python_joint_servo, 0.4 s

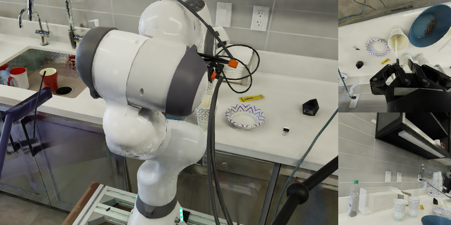R joints 8 -44 -14 -164 -22 148 22, 419 -33 206, 47 -6 -88, 18 98 2, 35. Camera -589 -246 790, 76 27 -58, 33 -94 -1
arm.servo_j([0.148, -0.761, -0.249, -2.856, -0.376, 2.580, 0.389])
arm.gripper.move(0.035)

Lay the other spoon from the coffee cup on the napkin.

arm.servo_j([0.137, -0.680, -0.309, -2.863, -0.436, 2.675, 0.363])
arm.gripper.move(0.036)
